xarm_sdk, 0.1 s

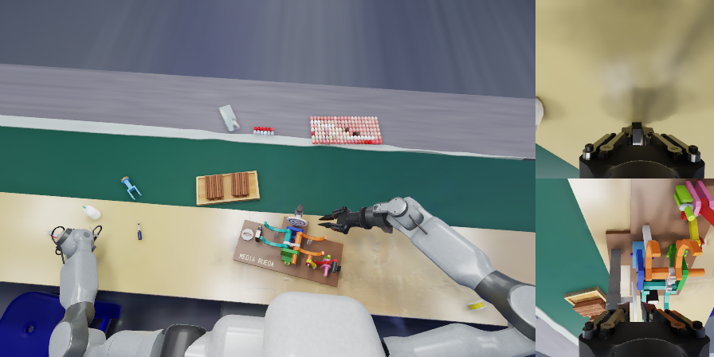R 427 -139 211, 12 69 -72, -99 17 0, 19. L 334 892 12, 20 63 -75, -95 31 1, 13. Camera 69 37 1256, 44 2 -90, 8 -100 1
right.set_servo_cartesian([427.0, -139.2, 211.5, 179.9, 44.3, -99.8])
right.set_gripper_position(181)
left.set_servo_cartesian([333.6, 891.9, 12.4, 178.9, 41.7, -108.9])
left.set_gripper_position(128)

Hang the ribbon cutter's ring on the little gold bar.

right.set_servo_cartesian([427.0, -139.2, 211.5, 179.8, 44.2, -99.8])
right.set_gripper_position(187)
left.set_servo_cartesian([336.8, 891.3, 20.3, 180.8, 42.1, -107.2])
left.set_gripper_position(0)
